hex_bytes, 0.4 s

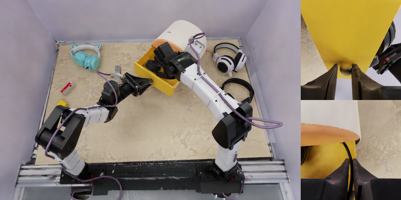R 138 701 450, 47 64 61, 76 6 -64, 7. L -18 739 415, 71 12 70, 9 -99 8, 22. Camera 898, -1 92 40, 100 1 0

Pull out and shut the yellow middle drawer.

8088027FB801813801FFF8097E68038347F47C6FFF
